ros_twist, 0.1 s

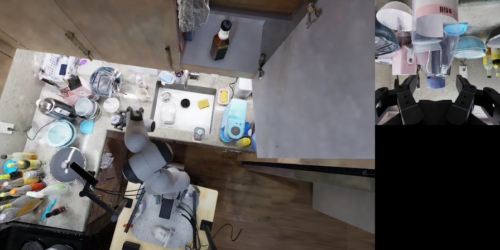R 315 471 247, 3 93 -37, -100 4 1, 64. Camera 162 -82 1532, 17 4 -99, 21 -98 0

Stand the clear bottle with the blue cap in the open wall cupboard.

twist: {linear: {x: 0.000, y: 0.000, z: 0.000}, angular: {x: 0.00, y: 0.00, z: 0.00}}
gripper: {position: 0.064}
